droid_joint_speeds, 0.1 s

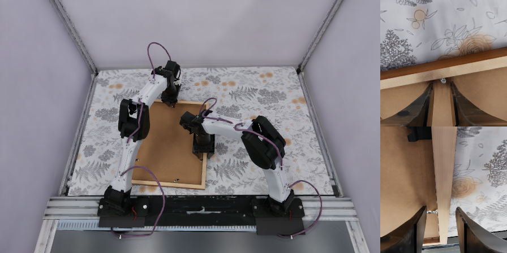R joints 49 120 86 -59 6 54, 220 -23 23, 2 -9 -100, -7 -99 9, 39. L joints -19 145 129 -58 0 -3, 496 134 25, 27 -9 -96, -28 -96 1, 20. Camera -158 19 959, 49 2 -87, 1 -100 -2

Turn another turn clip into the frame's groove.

[0.00, -0.06, 0.13, -0.19, 0.00, 0.00, 0.54, 0.00, -0.02, 0.18, -0.18, 0.00, 0.00, 0.77]
